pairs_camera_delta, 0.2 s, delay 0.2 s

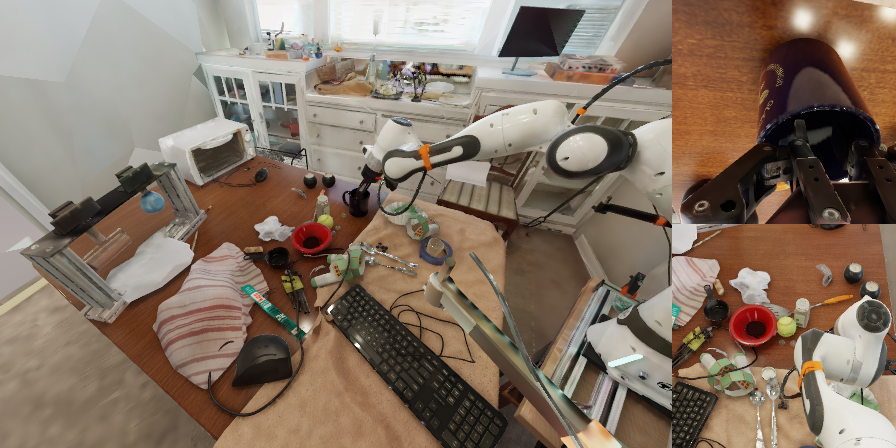R 88 -108 1005, -34 61 72, -40 60 -69, 26. Camera 677, 0 -74 -68

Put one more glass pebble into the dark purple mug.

position x=+3 y=-3 z=+4 rotation rx=+1.1 ry=+0.7 rz=-0.7 grip=-1
